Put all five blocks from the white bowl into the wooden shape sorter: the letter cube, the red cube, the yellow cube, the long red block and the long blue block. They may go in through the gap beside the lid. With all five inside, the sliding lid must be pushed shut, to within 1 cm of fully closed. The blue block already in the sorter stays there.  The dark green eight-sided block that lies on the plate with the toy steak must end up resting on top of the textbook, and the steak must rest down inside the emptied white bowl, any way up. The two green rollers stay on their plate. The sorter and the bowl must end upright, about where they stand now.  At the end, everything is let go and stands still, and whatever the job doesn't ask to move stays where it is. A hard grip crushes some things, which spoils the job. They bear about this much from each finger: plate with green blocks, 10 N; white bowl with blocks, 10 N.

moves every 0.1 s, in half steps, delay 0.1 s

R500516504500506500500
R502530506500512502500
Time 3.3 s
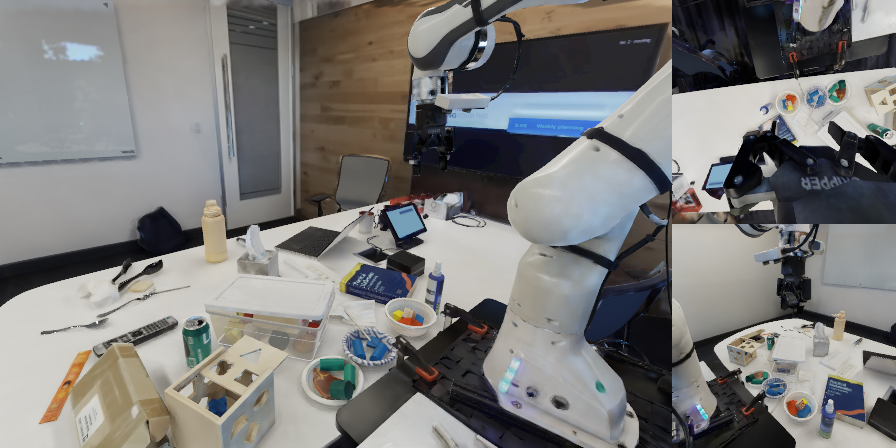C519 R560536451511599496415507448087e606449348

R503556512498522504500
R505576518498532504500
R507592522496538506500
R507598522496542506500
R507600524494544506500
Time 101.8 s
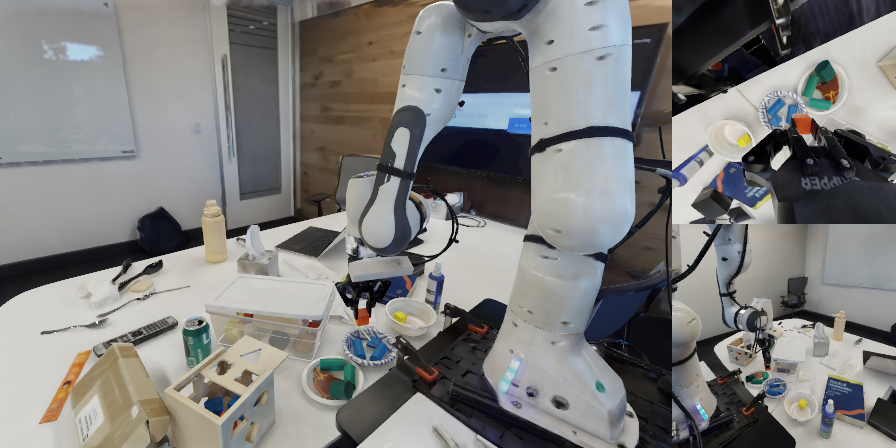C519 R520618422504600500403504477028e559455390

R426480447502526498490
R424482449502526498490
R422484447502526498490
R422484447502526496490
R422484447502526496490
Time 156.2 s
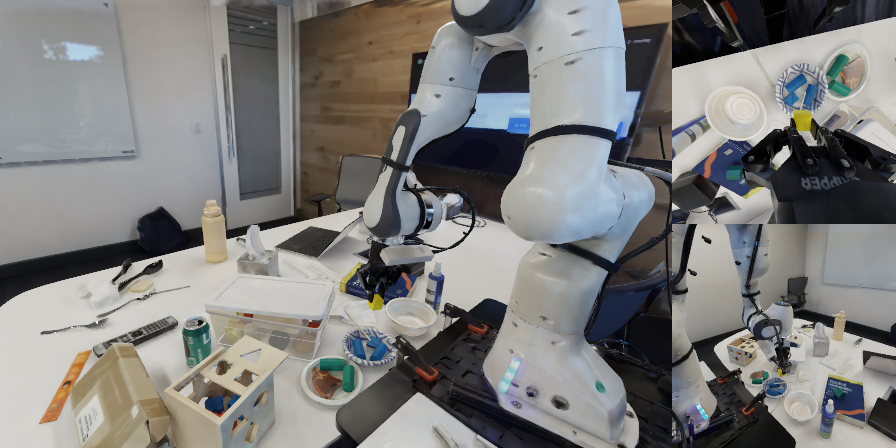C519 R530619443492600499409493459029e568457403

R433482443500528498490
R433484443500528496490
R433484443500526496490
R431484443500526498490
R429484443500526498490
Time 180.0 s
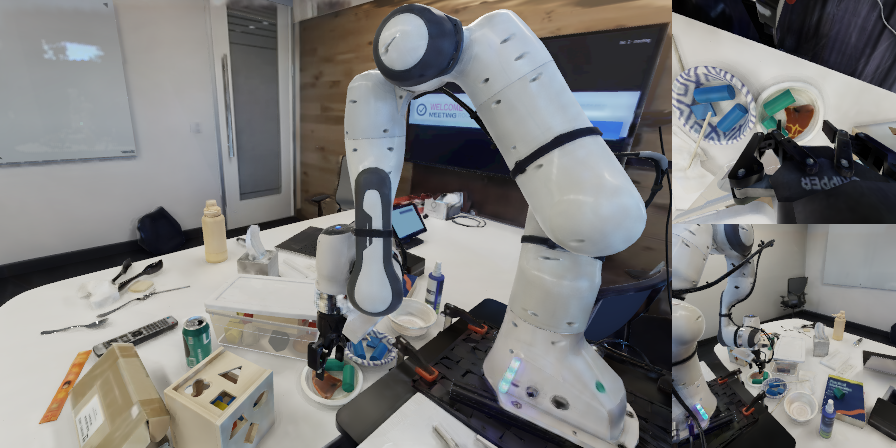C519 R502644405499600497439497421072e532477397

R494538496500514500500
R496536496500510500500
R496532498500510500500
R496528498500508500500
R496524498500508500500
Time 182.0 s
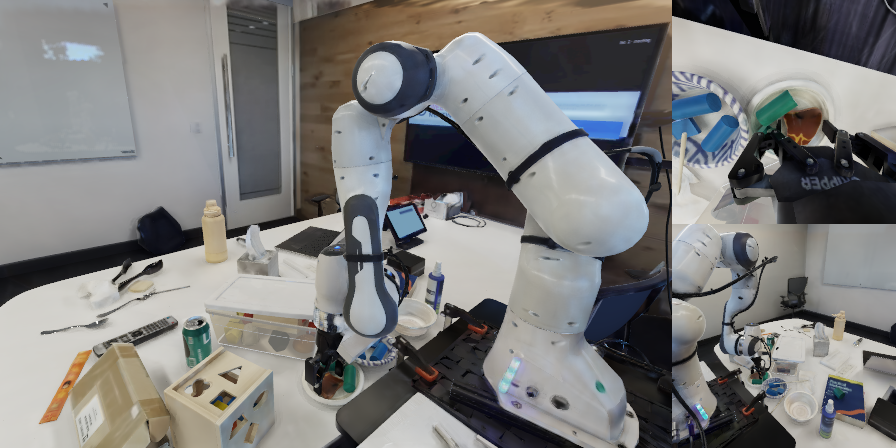C519 R501655404498600497434497425072e526487399

hold
hold
hold
R498498498500500500460
R500498498500500500460
R500498498500500500460
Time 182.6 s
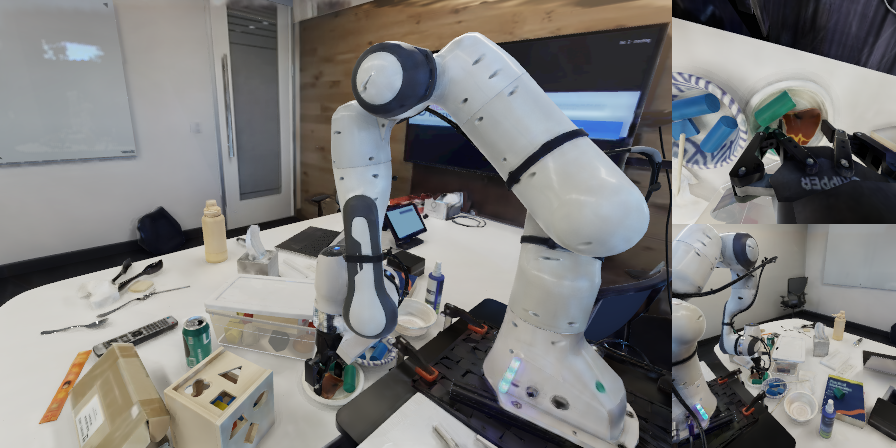C519 R501655404498600497434497425066e526487399

R500498500500500500460
R500498500500500500460
R500498500500500500460
R496488498
R494478494
R494462494
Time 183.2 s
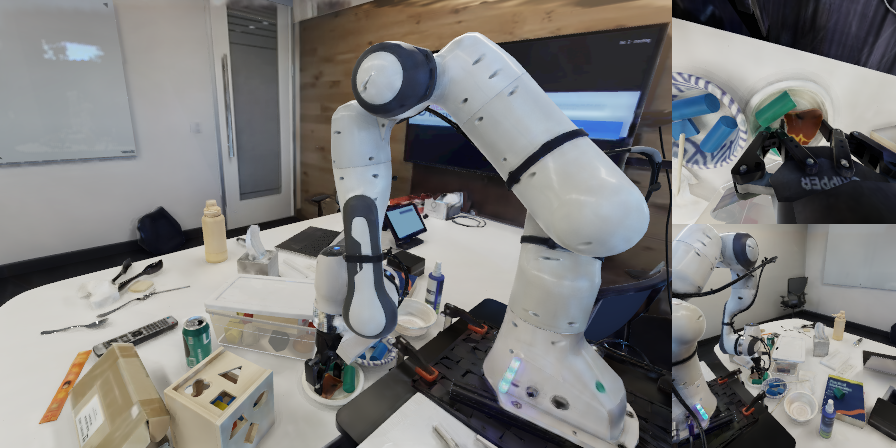C519 R501655404498600497434496425063e526487398

R496448496
R506428496
R518412491
R537400486500498494490
R555392484500496492490
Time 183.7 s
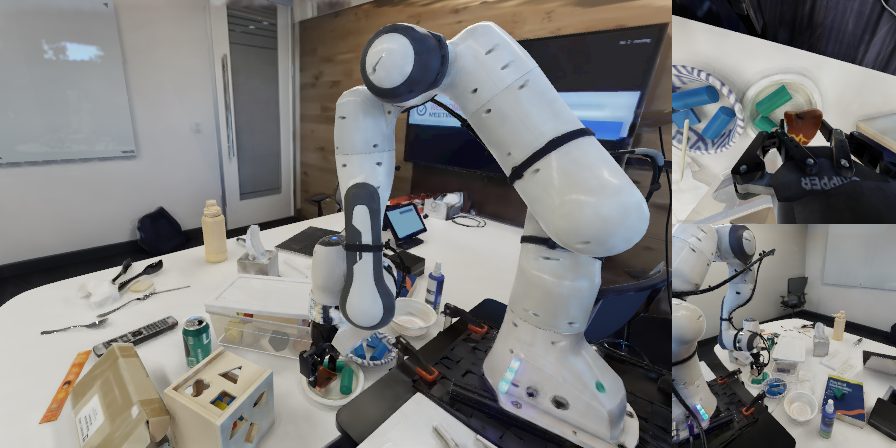C519 R497646403496600498435495424063e530480396

R578408501500494492490
R593426520500492492490
R604446541500492494490
R609462557500490494490
R609470565500488494490
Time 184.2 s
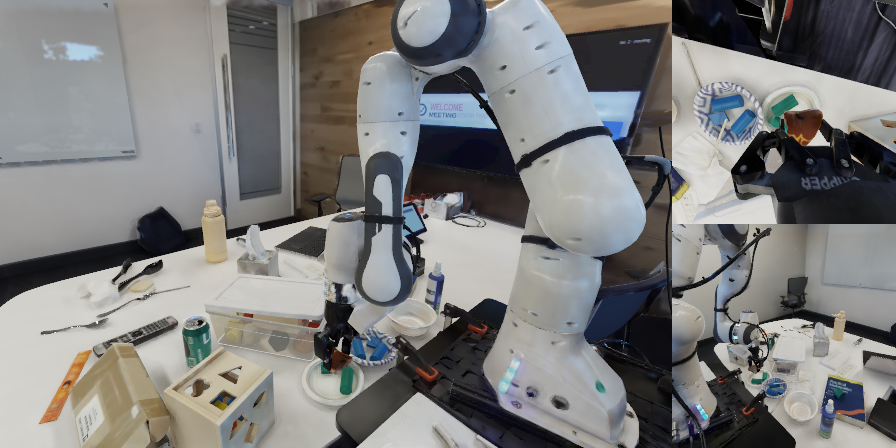C519 R507636405498600498435497424063e540469395

R603474565500488496490
R597476566500488498490
R593478566500488498490
R591480566500488498490
R589480566500488500490
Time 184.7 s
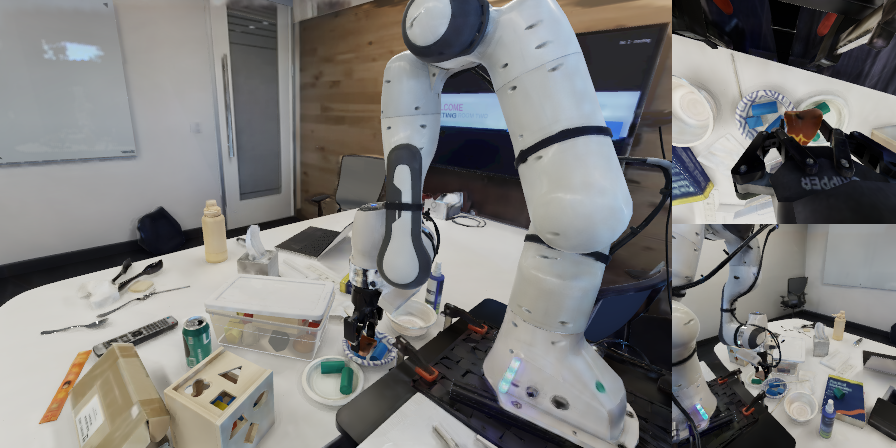C519 R525634419500600498438499422063e549466403

R587482566500488500490
R587482566500488500490
R587484566500486498490
R585486568500486498490
R583488570500488498490
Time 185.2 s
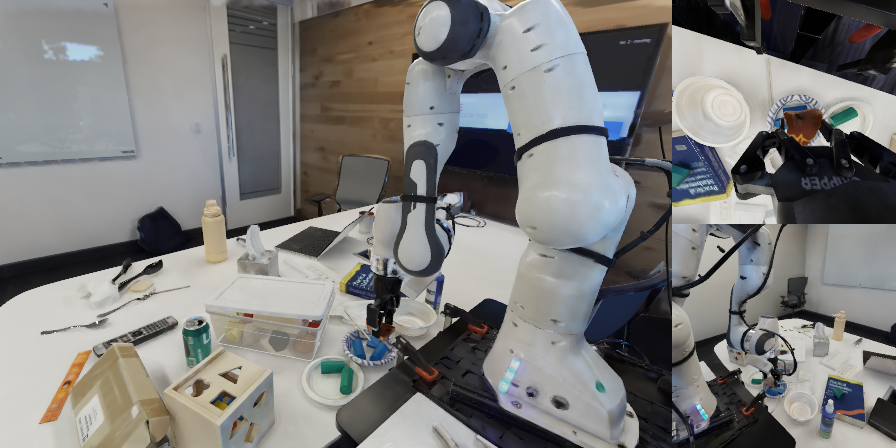C519 R537633430500600498440499420063e558466410

R581490574500488496490
R582492578500488496490
R580494581500486496490
R576496579500486496490
R571500575498486496490
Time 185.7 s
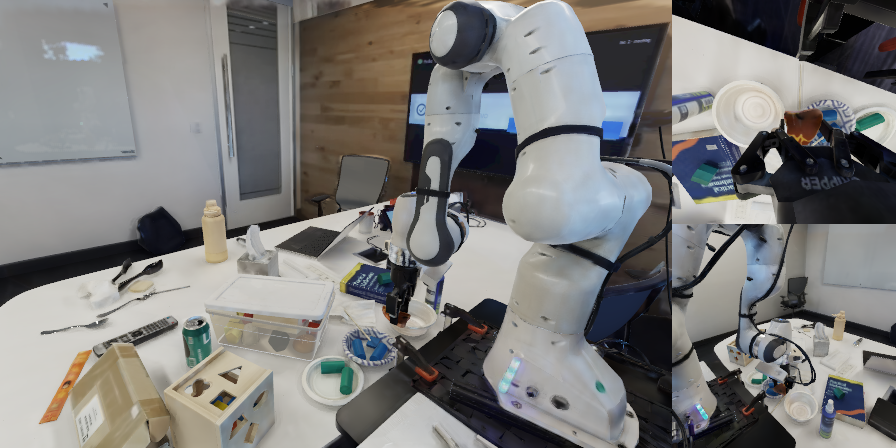C519 R551633445501600499443500418063e569466417

R552502554498488496490
R546504548498488496490
R540508542498490496490
R538508538496490496490
R536508534496490496490
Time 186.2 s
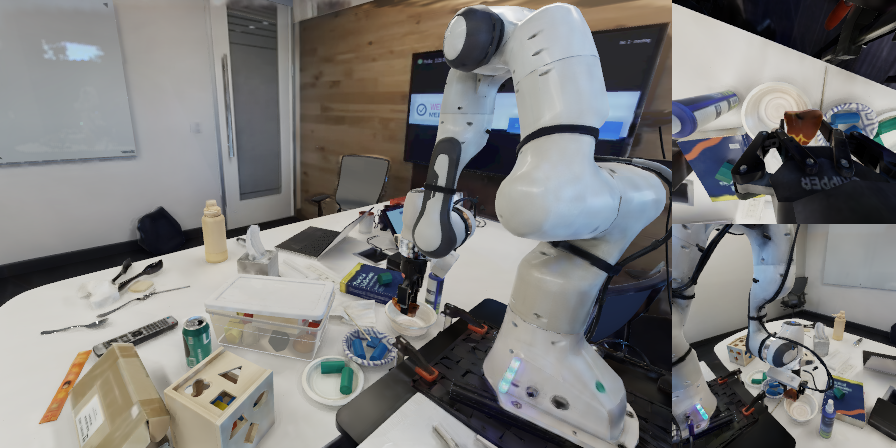C519 R559633455501600500444501417063e576466420

R533508531496490496490
R531508527498490496490
R527506521498490498490
R525506519498490498490
R527506517496490496490
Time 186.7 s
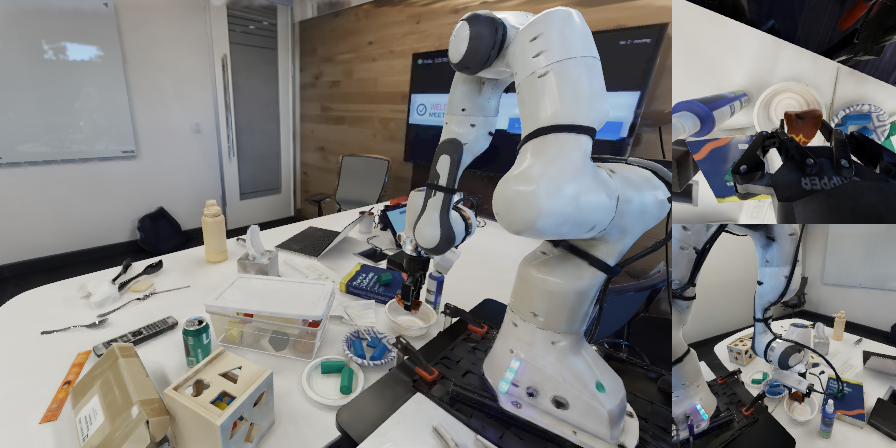C519 R562633460501600500445501416063e580468422

R527506517496492496490
R525506515496492496490
R523504513498492498490
R518504507498492498490
R516504503498492498490
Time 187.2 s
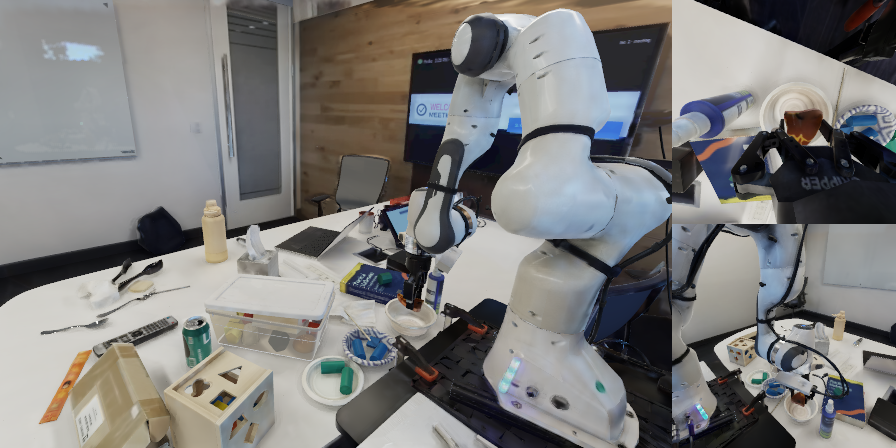C519 R564634462502600499446501416063e581468423

R514504503498492498490
R514502503498492498490
R514502503498492498490
R514502501498494498490
R510502502
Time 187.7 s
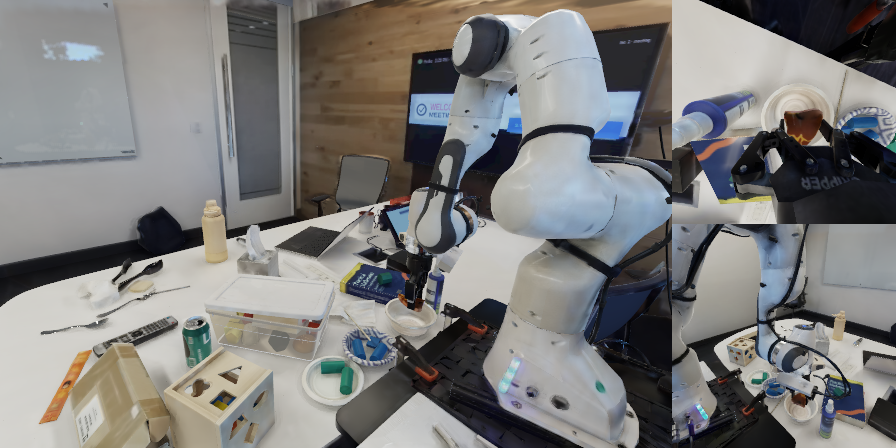C519 R565634462502600499448500415063e582468423

R504502500
hold
hold
hold
hold
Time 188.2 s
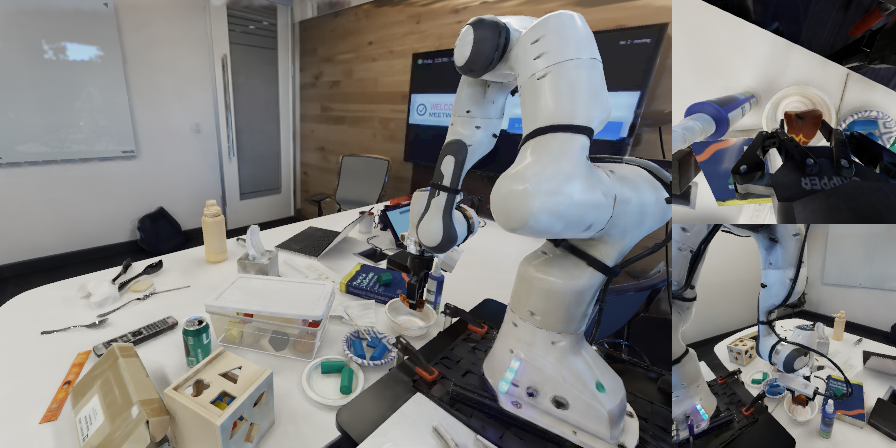C519 R566634462503600499449500414063e583469424

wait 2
R498506498498516500490
R496514496498534500490
R494522494498550500490
R492526494498558500490
R488530495498560498490
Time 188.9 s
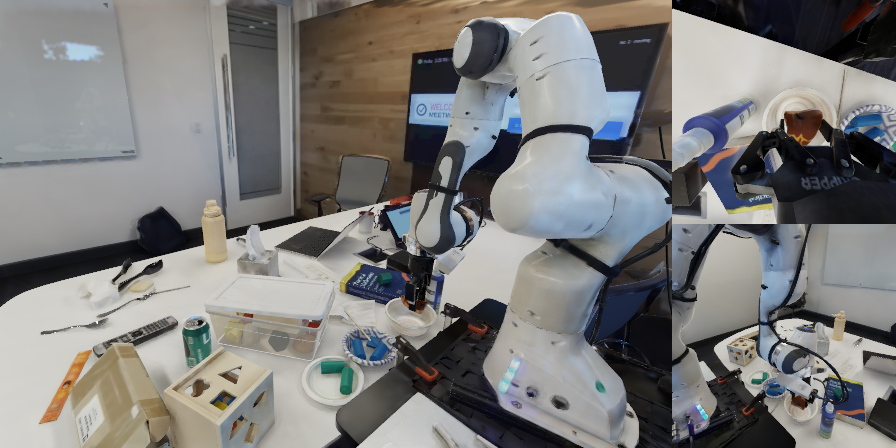C519 R566636461503600496435499424063e582470425

R486530497500560498490
R486532499500554498490
R490534500502548500490
R494542504502534500490
R498546506504522500490
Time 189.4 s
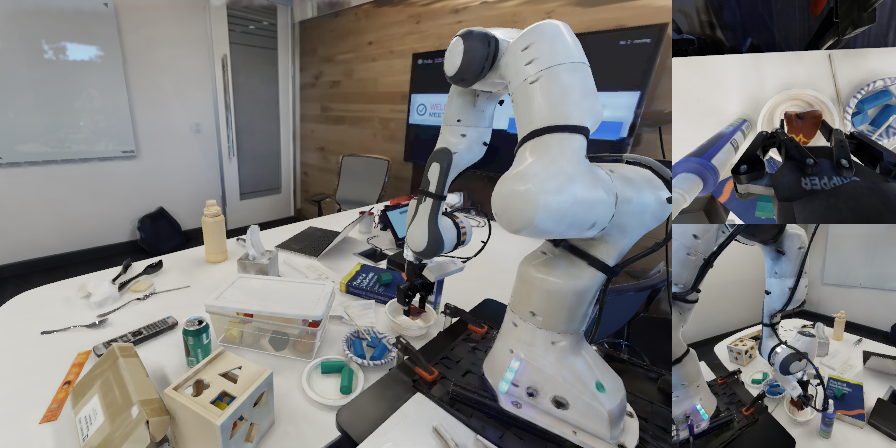C519 R564641460502600493416498446063e579474428

R500544508504514500490
R500542508504510500490
R500536508506510500490
R500530510506508500490
R502526510506508498490
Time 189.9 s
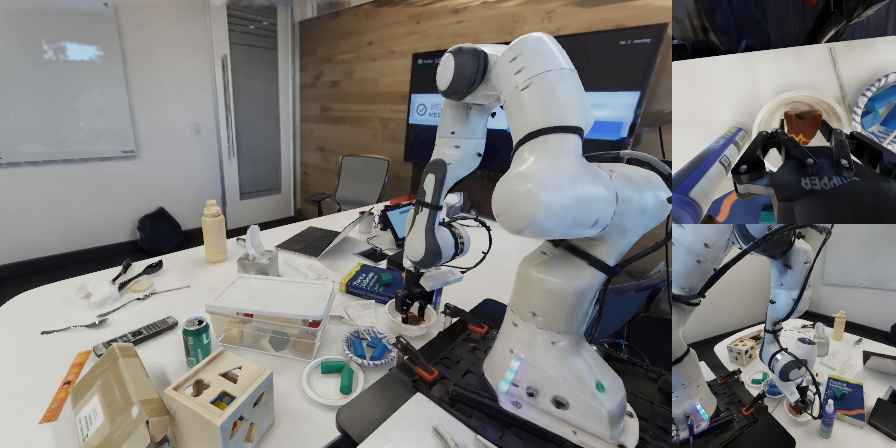C519 R564648459501600493414497448063e578479432

R502524510506508498490
R502518510506508498490
R500516510506506500490
R502516510506506500490
R502512510506506500490
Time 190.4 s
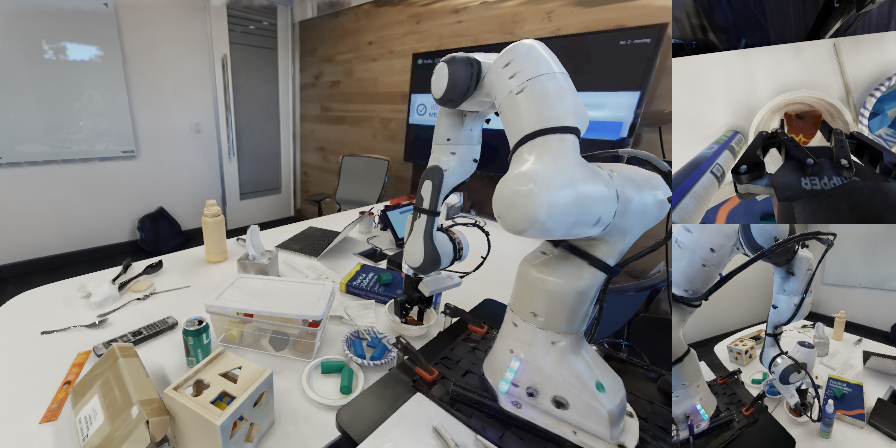C519 R564651460502600493414498449063e576482434

R504508508504506500490
R504504508504506498490
R504502508504506498490
R504502508504506498490
R504502506504506498490
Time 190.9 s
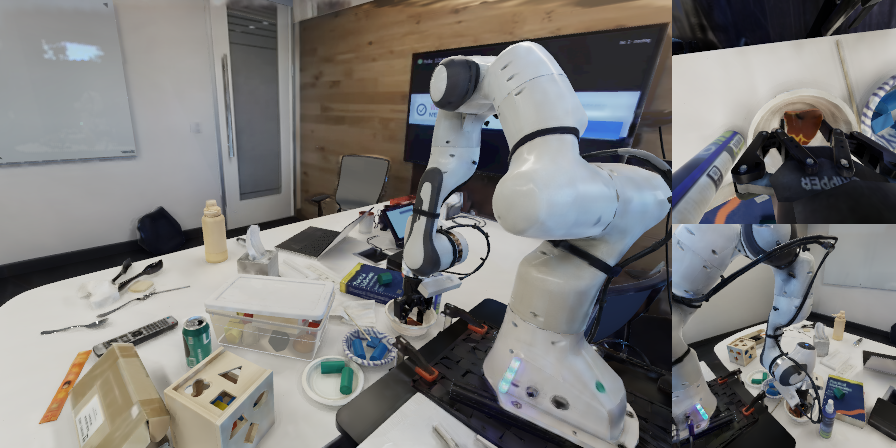C519 R564652460501600493414498449063e576484435

R502502504504506500490
R500502504504504500490
hold
hold
hold
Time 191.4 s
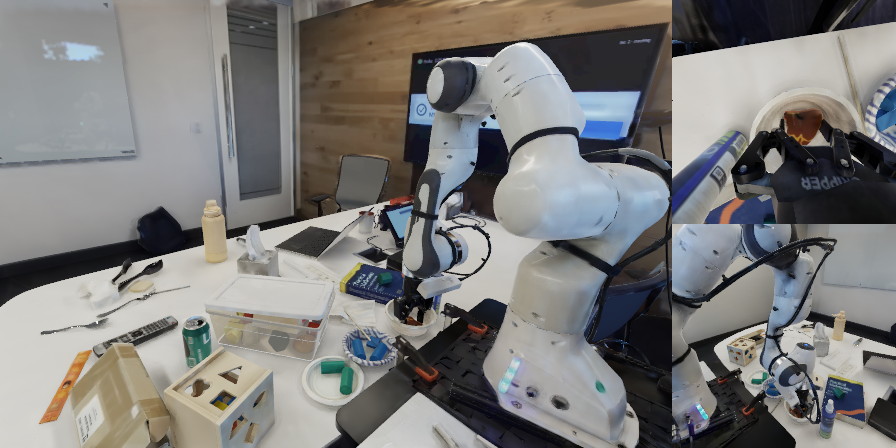C519 R564653461502600495413499451063e574484435

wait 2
R500498496
R500498496
R500498496
R500498496500500500514
R500498496500500500509
R500498498500500500509
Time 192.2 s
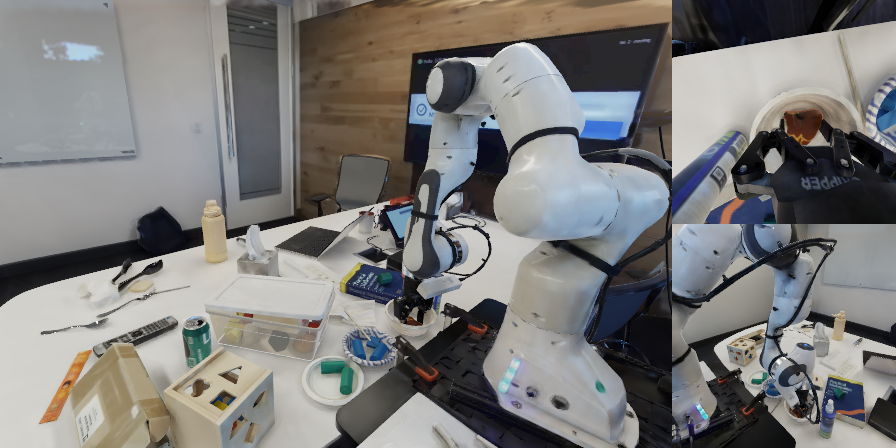C519 R564653461502600495413499451066e574484435

hold
R500482500
R500466500
R500438500
R502414498
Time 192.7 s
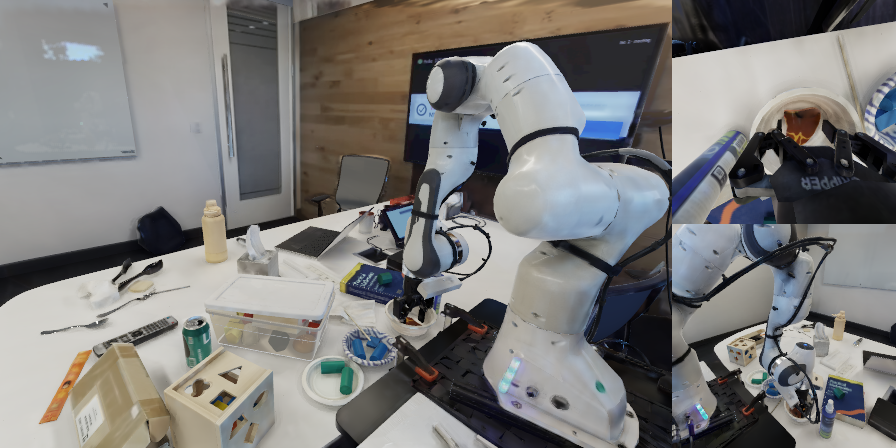C519 R564652461502600496413499451071e575483434

R502394496
R504382492
R504378490
R507376488
R511386485
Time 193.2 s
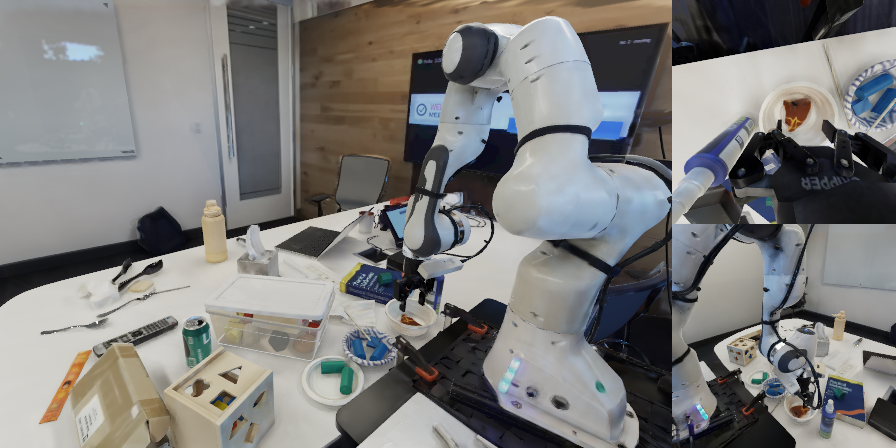C519 R563634462501600497412500452071e579469423

R513396485
R513420485496496498500
R513442487496496498500
R511464487496494498500
R510480490494494498500
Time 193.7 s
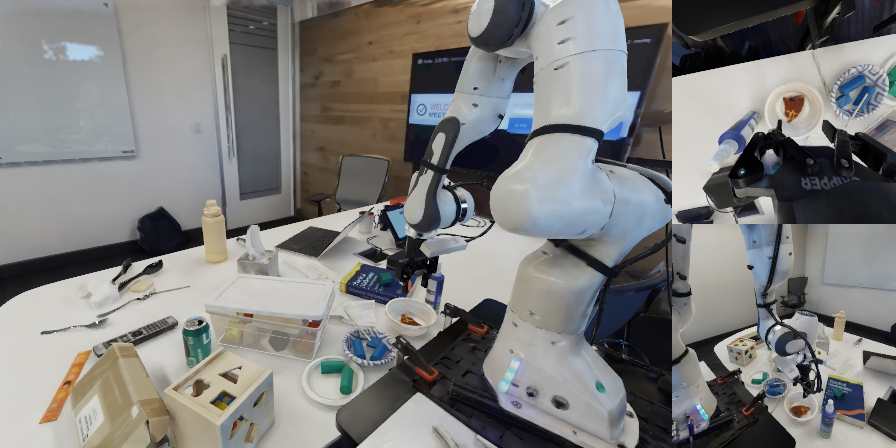C519 R563622462501600497411500453071e583459413

R510488492494494500500
R510490496496494500500
R510490498496494500500
R510490498496494498500
R508490498
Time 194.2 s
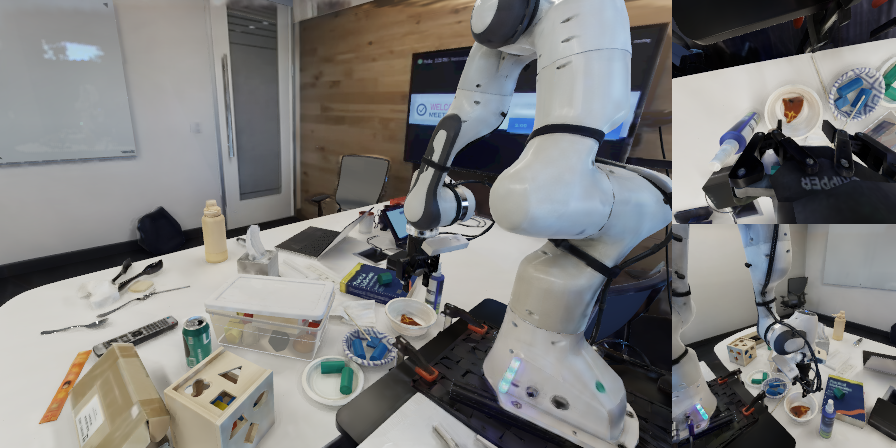C519 R564621461501600496412499452071e584458411

R504490500
R500494502
hold
hold
hold
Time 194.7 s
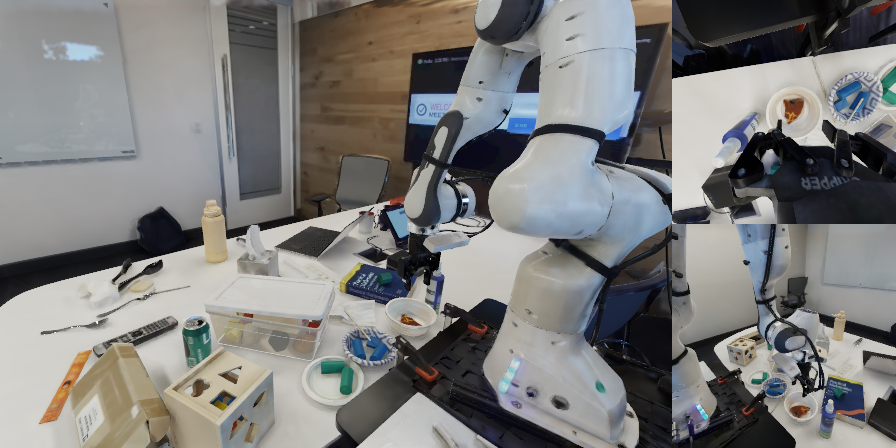C519 R564620461502600495413499451071e585458410

hold
hold
hold
hold
hold
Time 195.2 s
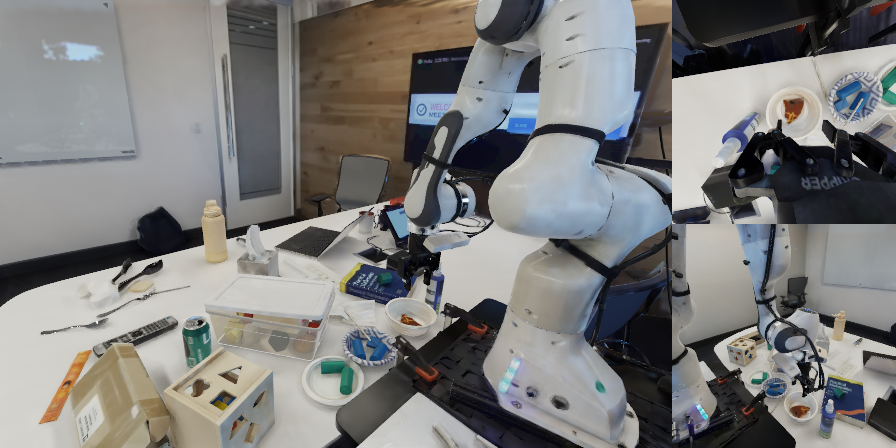C519 R564620461502600495413499451071e585458410

hold
hold
hold
hold
hold
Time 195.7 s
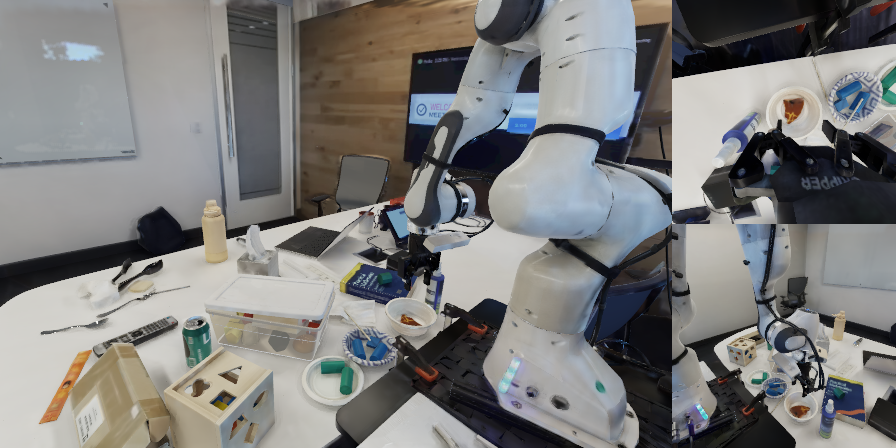C519 R564620461502600495413499451071e585458410

hold
hold
hold
hold
hold
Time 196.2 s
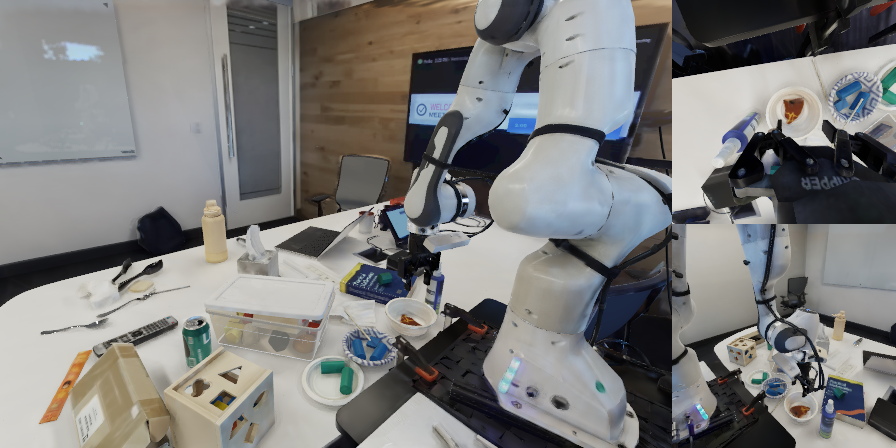C519 R564620460502600495413499451071e585458410

done
